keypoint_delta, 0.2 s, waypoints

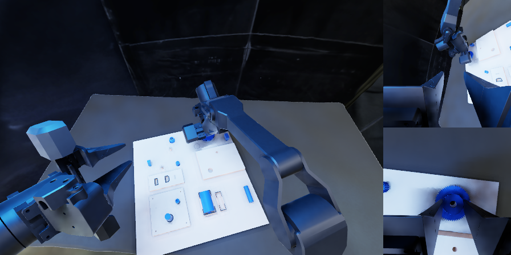R 37 520 340, -12 93 35, 95 0 32, 28. L -133 258 122, 52 39 76, 17 82 -54, 33. Camera 561, -3 82 57, 100 4 0

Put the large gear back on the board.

R504500501527501509473501490 L500500500501503498499496502
